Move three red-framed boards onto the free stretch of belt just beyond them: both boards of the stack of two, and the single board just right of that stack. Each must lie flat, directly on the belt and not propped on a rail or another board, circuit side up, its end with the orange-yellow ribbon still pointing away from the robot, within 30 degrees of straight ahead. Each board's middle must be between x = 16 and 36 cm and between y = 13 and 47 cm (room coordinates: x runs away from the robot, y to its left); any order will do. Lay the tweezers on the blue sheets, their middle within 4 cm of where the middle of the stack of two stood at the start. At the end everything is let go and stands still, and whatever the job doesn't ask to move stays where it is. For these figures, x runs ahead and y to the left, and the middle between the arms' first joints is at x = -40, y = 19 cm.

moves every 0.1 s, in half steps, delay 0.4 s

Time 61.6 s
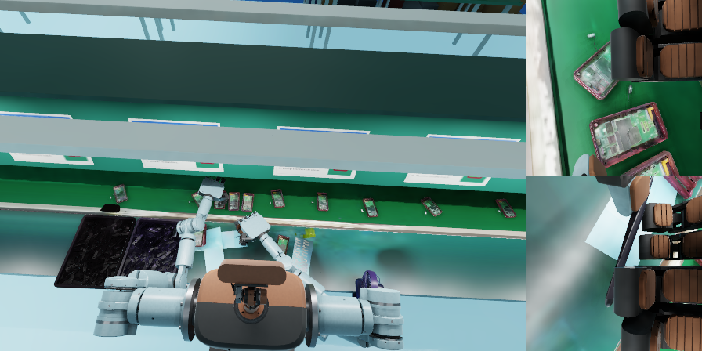C556 R476819379482597485523489403007e570793299 L446822434478597489481506598116e421790319

R491524512516494489500e494478534
R499518516516496489500e495482528
R501512516512498491500e495484522
R503508514508498496500e497488516
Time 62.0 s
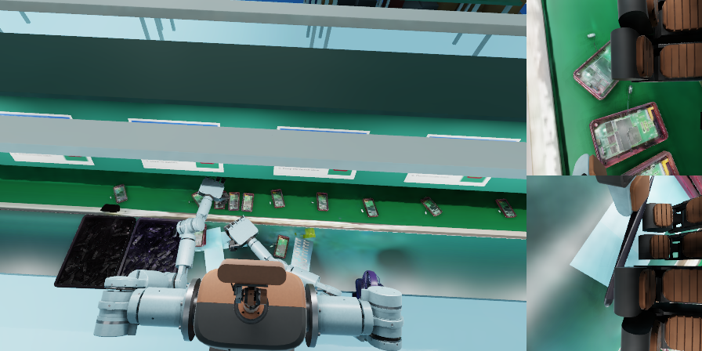C556 R468826378492599493528495404007e569788309 L446822434478597489481506598116e421790319

R502504508506498498500e500494510
R502502504e500498504
hold
hold
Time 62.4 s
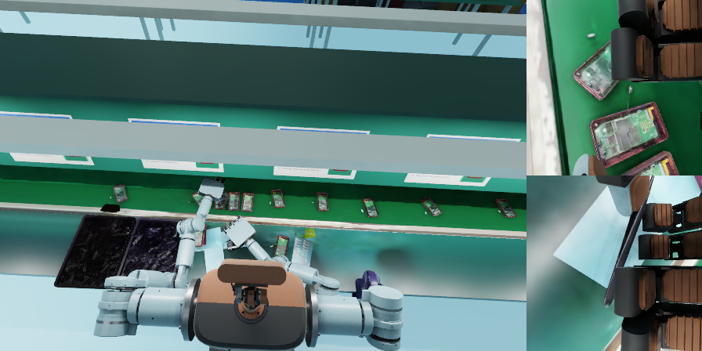C556 R468829381498600502530502405007e568785314 L446822434478597489481506598116e421790319

hold
hold
R500504500
R500508500
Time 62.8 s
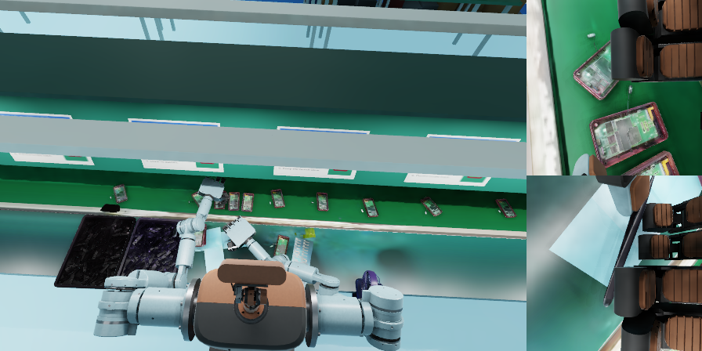C556 R468829381498600503530504405007e568785315 L446822434478597489481506598116e421790319

R500510500
R500508500
R500506500
R500506500
R500506500
R500506500
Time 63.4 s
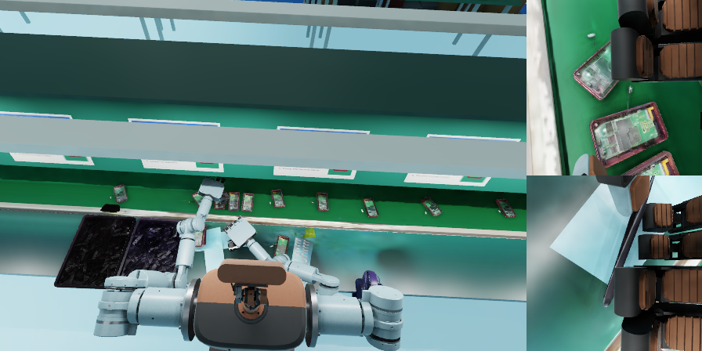C556 R469831381499600503530503405007e567784315 L446822434478597489481506598116e421790319

R500506500
R500504502
R500504500
R500504500
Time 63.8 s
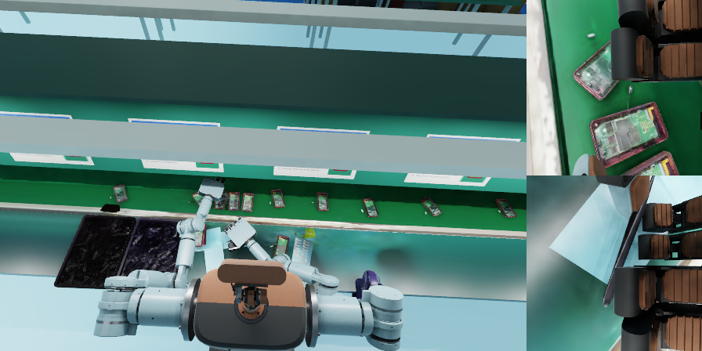C556 R468832381499600503530503405007e567784315 L446822434478597489481506598117e421790319

R500504500
R500504500
R498504500
R500504500
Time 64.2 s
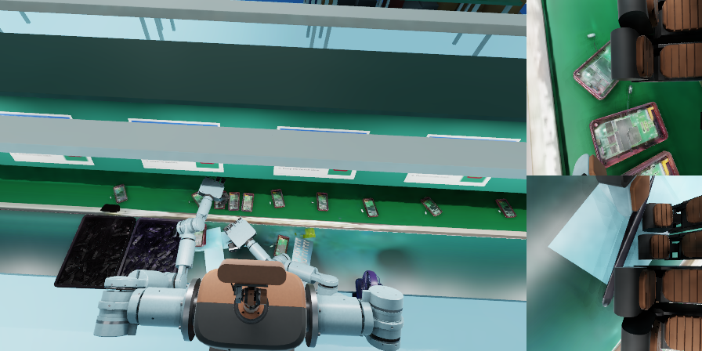C556 R469833382499600503530503405007e566784315 L446822434478597489481506598117e421790319

R500504500
R500504500
hold
hold
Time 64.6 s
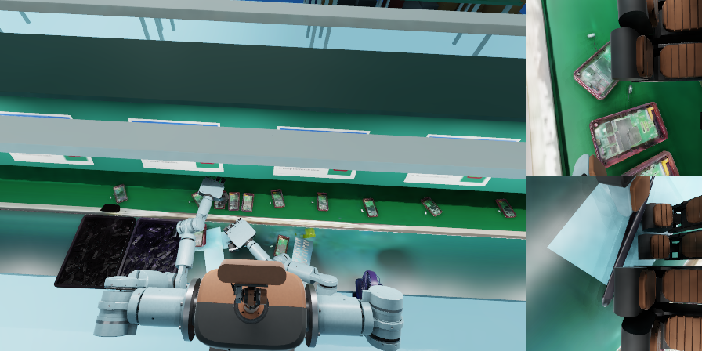C556 R468834381499600503530503405007e566784315 L446822434478597489481506598117e421790319

hold
hold
R500498500500500500540
R500496500500500500540
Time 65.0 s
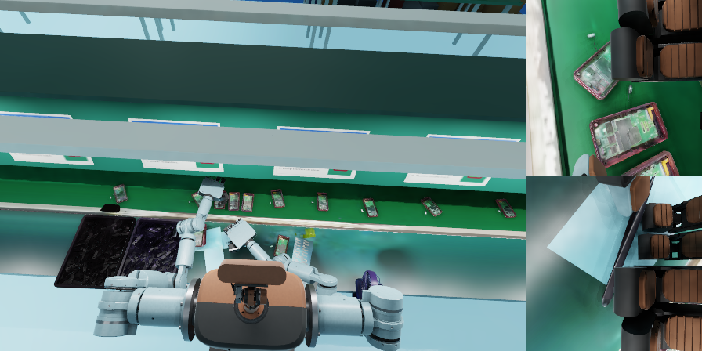C556 R468835382499600503530503405007e565783315 L446822434478597489481506598117e421790319

R500486500500500500530
R500474500500500500522
R500472500498500502507
R500474500
R500484500
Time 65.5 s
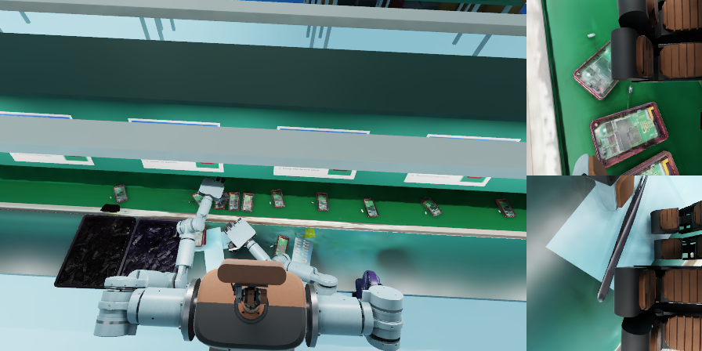C556 R468833382499600505530505405050e566784315 L446822434478597489481506598117e421790319

R500484498
R500476500
R498472500
R500472500
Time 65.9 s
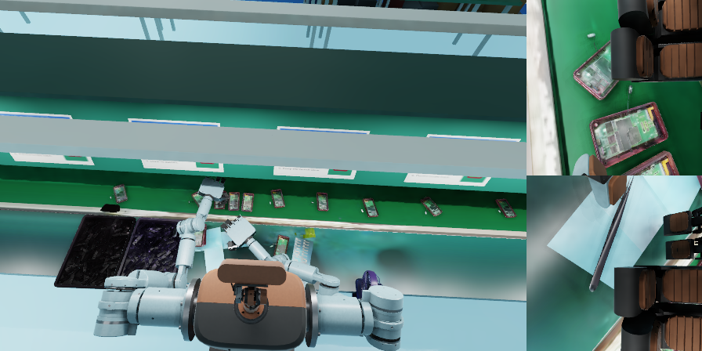C556 R468828382498600504530504405057e568785315 L446822434478597489481506598117e421790319

R500484498
R498496498
hold
hold
